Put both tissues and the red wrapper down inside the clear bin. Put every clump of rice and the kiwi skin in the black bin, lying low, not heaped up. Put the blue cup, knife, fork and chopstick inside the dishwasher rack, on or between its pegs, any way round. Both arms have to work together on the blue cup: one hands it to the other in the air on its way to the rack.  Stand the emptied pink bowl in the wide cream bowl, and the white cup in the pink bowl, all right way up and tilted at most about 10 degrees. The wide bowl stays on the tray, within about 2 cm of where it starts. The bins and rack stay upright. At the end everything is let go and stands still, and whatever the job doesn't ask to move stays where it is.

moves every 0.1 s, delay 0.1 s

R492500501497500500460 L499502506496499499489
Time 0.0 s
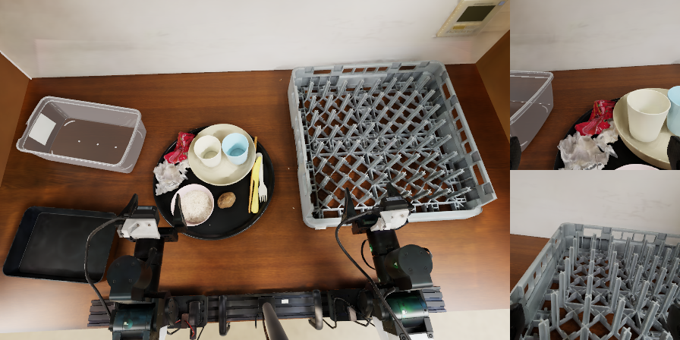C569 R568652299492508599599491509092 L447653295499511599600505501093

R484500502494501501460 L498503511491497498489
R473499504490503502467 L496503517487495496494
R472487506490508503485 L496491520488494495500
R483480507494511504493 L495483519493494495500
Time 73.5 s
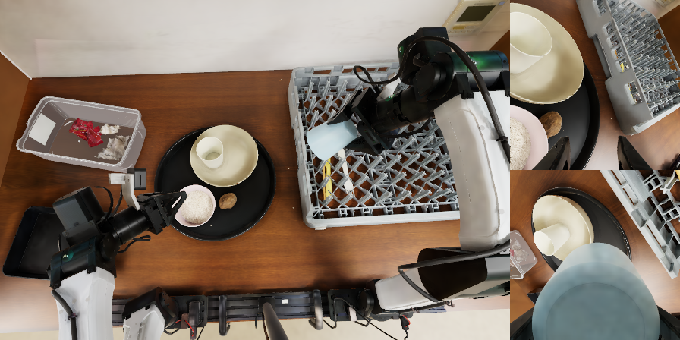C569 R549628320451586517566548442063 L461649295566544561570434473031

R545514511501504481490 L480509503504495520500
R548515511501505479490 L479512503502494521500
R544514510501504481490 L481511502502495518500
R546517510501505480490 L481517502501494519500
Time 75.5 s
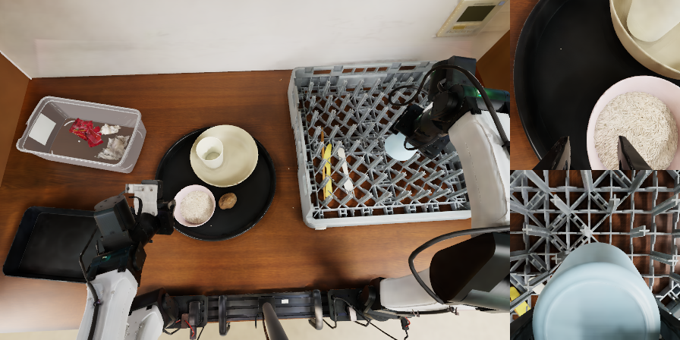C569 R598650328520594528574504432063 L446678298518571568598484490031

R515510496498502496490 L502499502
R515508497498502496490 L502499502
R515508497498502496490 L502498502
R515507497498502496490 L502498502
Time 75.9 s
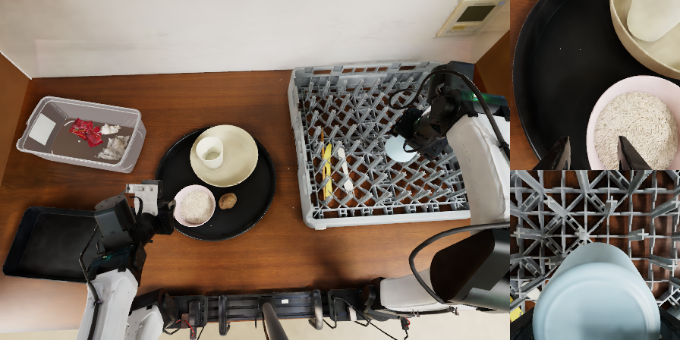C569 R599653328521594528574503432063 L446678298518571568598484490031

R513506497498501496490 L502498502
R512504497498501497490 L502498502
R512503497498501497490 L502498502
R511502497498502497490 L502498502
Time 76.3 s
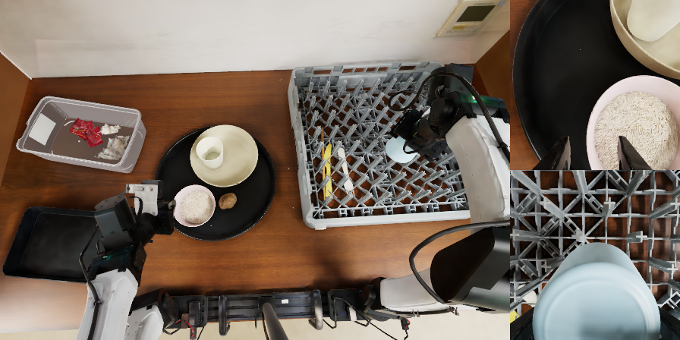C569 R600654328522594528574503433063 L446678298518571568598484490031

R511502497498502497490 L502498502
R511502497498502497490 L501499501
R511502497498502497490
R510502497498502497490
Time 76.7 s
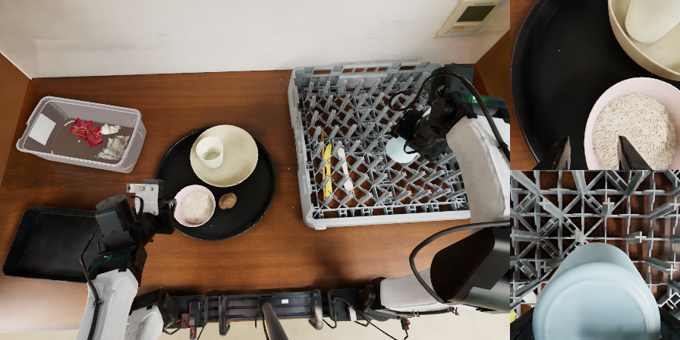C569 R600654328522594528574503433063 L447678299518571568598484490031

R510502497498502497490
R510502497498502497490
R510502497498502497490
R510502497498502497490
R509502498499501498490
R507502498
R503502499
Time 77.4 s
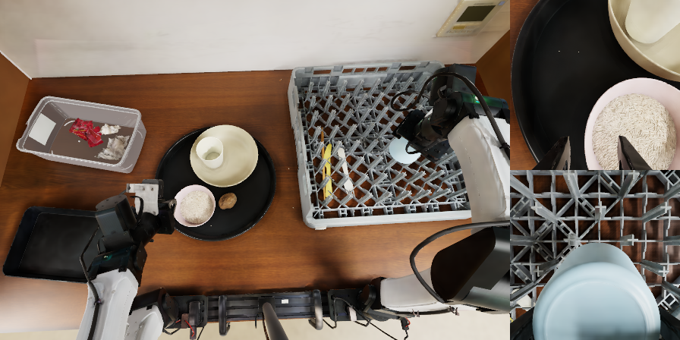C569 R602654327524593527573501432063 L447678299518571568598484490031

R502502500
hold
hold
hold
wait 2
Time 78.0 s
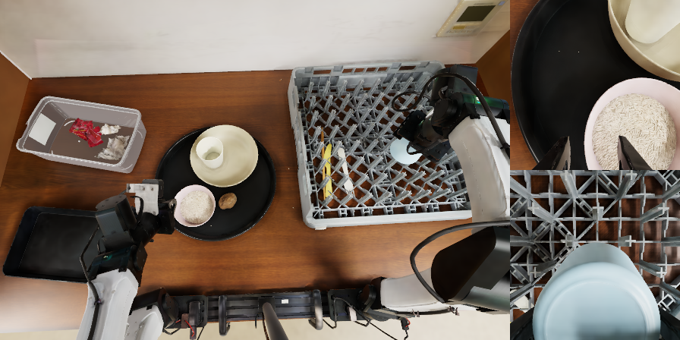C569 R603654327524593527573501432063 L447678299518571568598484490031

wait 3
R501510500
R503520501
R502532499 L501507501
R501540498 L501514503
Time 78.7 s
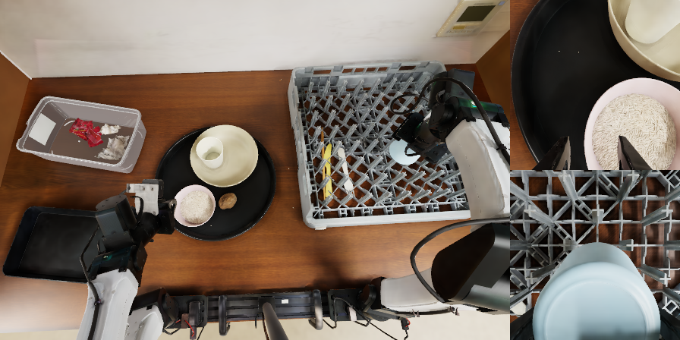C569 R604658328525593528573501432063 L447678299518570569598484490031

R499536497497499500490 L501518501
R499534496496499501490 L501525500496499499500
R499533498 L502528502497499499500
R499532498 L502530501496499499500
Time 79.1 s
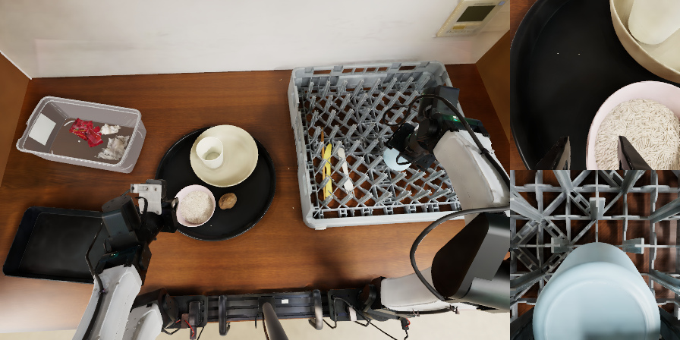C569 R604668327525593528573501432063 L447683301518569570598485489031

R499530497497500501490 L502529500495499499500
R499520498 L501519499497499499500
R499512498 L500511498497500499500
R499507500498500501514 L500506497498500500487
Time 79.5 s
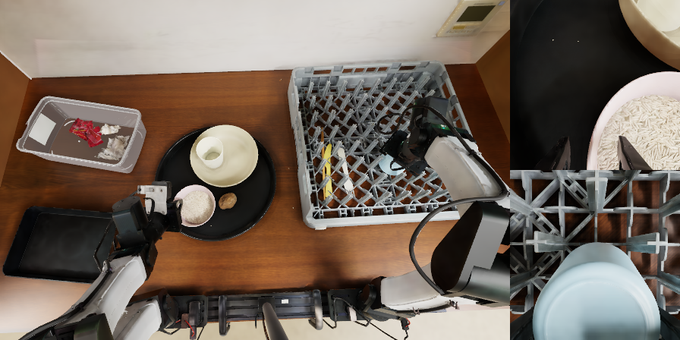C569 R604676327525593527573501432063 L448690302518570569598484490031

R499506500498500501511 L499503499498500500487
R499506500498500501508 L499503499498500500493
R499505500 L499502499
R499505500 L499503499
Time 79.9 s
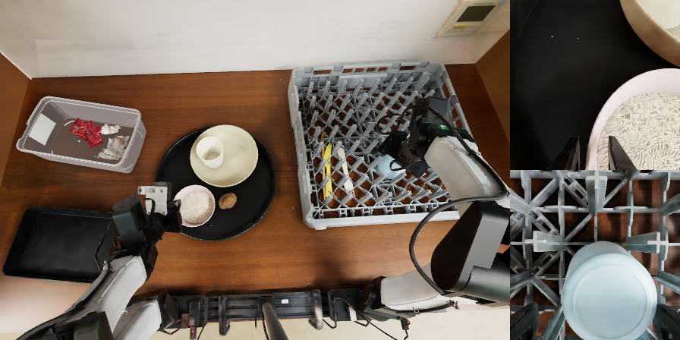C569 R604676327525593527573501432074 L448690302518570569598484490020

R499505500 L499503499
R499506500 L499503499499500500491
R499505500 L499503499498500500491
R499504500 L500503499498500500495
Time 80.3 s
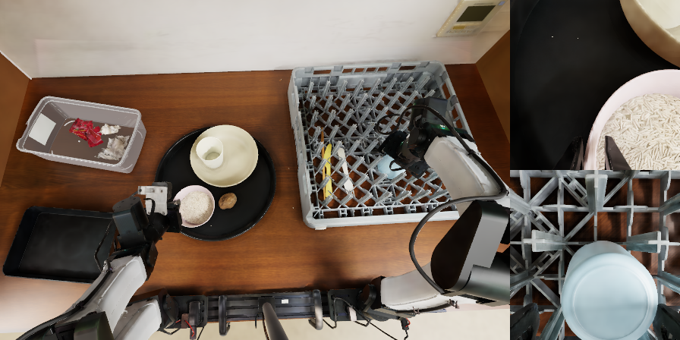C569 R604676327524593527573500432074 L448690302518570569598484490013

R499503501 L500503499
R499503501 L499503499
R499503501 L499503499
R499502501 L499503499498500500490
